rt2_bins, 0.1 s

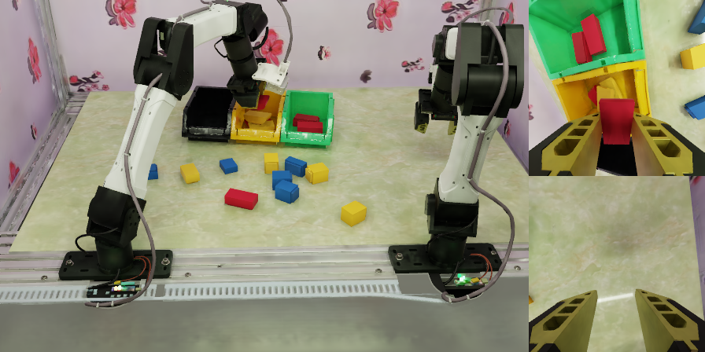R 296 -352 115, 34 -7 -94, -16 -99 1, 47. L 451 42 113, 22 -23 -95, -89 34 -30, 31. Camera -835 50 748, 83 -2 -55, -2 -100 0

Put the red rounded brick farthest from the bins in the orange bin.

0 128 128 128 128 128 128 123 128 128 127 128 128 128 200
